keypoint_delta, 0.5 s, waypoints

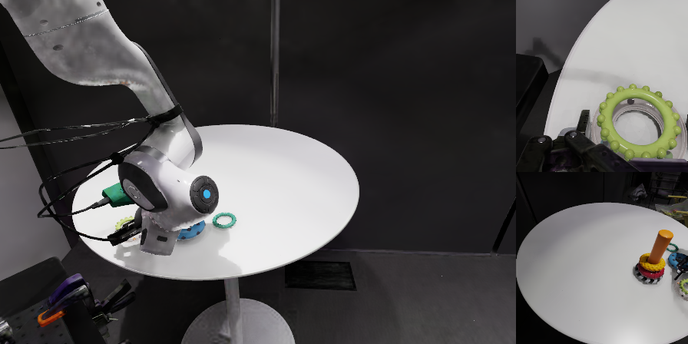R -330 501 597, -68 58 44, 56 3 83, 88. Camera 518, -1 50 87, 100 1 0

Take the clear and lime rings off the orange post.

R502504505502502504502496504
